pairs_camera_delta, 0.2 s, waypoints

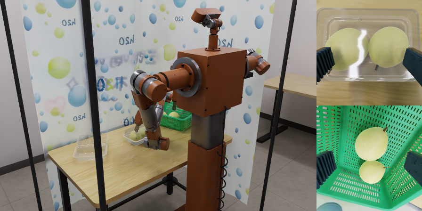R 123 -1 1935, -11 88 47, -27 43 -86, 87. L -98 134 1686, -33 71 62, 71 -25 66, 88. Camera 802, 0 -94 -34

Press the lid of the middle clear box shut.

R: position x=+0 y=+0 z=+0 grip=+1 | L: position x=+0 y=+0 z=+0 rotation rx=+0.0 ry=+0.1 rz=+0.1
